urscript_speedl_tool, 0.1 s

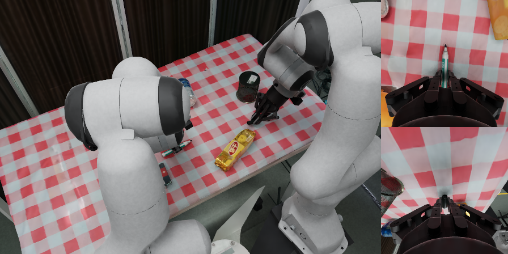R 255 1073 797, -47 86 -18, 34 -2 -94, 13. L -55 1090 678, 16 98 8, 53 -2 -85, 14. Camera 1114, 0 82 58, 100 0 0

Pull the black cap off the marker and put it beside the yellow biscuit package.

speedl(in_tool([0.000, 0.000, 0.000, 0.00, 0.00, 0.00]), a=5) # right
rq_move(255) # right
speedl(in_tool([0.000, 0.000, 0.000, 0.00, 0.00, 0.00]), a=5) # left
rq_move(254) # left
